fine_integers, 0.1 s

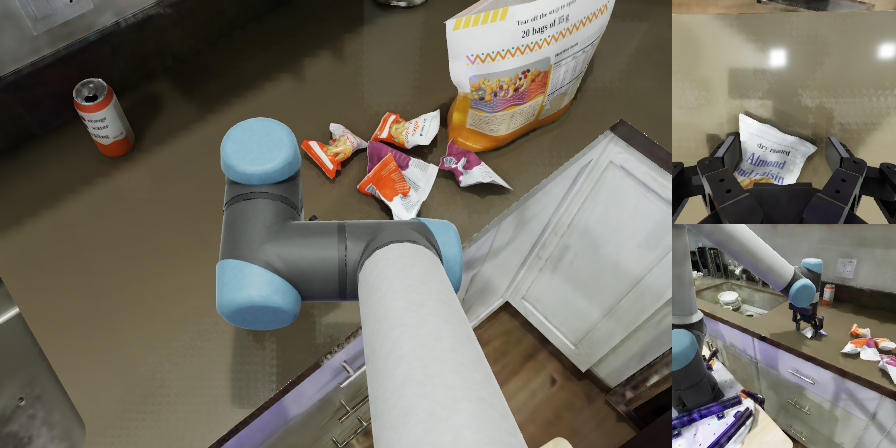R 480 -99 20, 0 1 -100, -15 99 1, 78. Camera 137 1 746, 46 -24 -85, -48 -88 -1
47958,-9858,1993,2428,-31282,-102,7759

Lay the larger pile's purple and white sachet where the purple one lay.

47948,-9858,2916,2439,-31277,-113,8467
